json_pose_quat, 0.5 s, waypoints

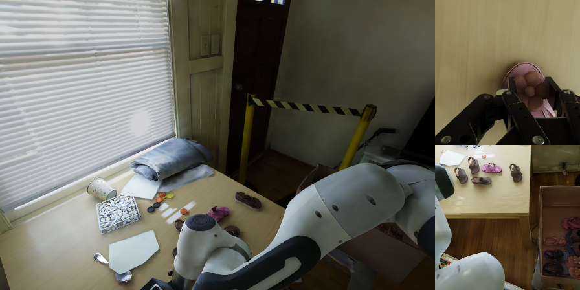R 429 654 21, -12 28 -95, 93 37 -1, 38. Camera 176 702 754, 73 -45 -52, -51 -86 3
{"arm": {"position": [0.429, 0.654, 0.021], "rotation": [0.132, -0.556, -0.816, -0.082], "gripper": 0.038}}

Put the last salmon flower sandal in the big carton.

{"arm": {"position": [0.431, 0.634, 0.069], "rotation": [0.130, -0.553, -0.818, -0.084], "gripper": 0.000}}
